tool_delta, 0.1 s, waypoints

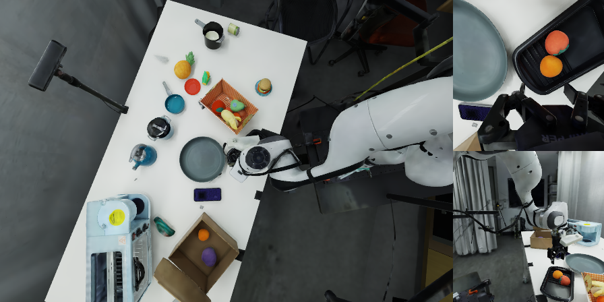R 82 793 22, -3 100 -2, 99 3 12, 79. Camera 886, 0 99 10, 100 0 0

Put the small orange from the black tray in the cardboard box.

R511518497498502500501
